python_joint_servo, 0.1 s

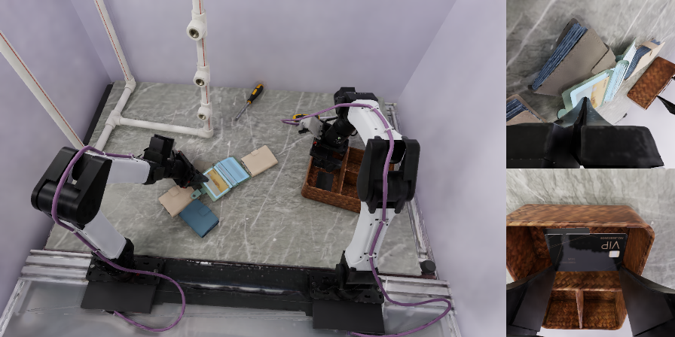R joints 4 114 92 -66 -14 -72, 377 -266 95, 3 25 -97, 97 -23 -3, 85. L joints -14 93 35 5 23 -64, 303 131 37, 45 -51 -73, 50 -54 68, 0. Camera -180 -46 910, 52 2 -85, 7 -100 2
right.servo_j([0.075, 1.986, 1.612, -1.143, -0.253, -1.249])
right.gripper.move(0.085)
left.servo_j([-0.247, 1.626, 0.614, 0.089, 0.398, -1.111])
left.gripper.move(0.000)

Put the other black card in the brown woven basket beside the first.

right.servo_j([0.080, 2.016, 1.504, -0.999, -0.242, -1.219])
right.gripper.move(0.077)
left.servo_j([-0.248, 1.637, 0.606, 0.084, 0.380, -1.099])
